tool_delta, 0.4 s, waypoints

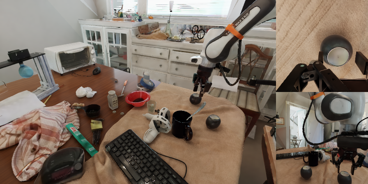R 347 431 715, -7 100 -2, 17 -1 -98, 60. Camera 503, 0 51 86, 100 0 0

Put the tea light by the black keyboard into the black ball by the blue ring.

R496500472501503500501
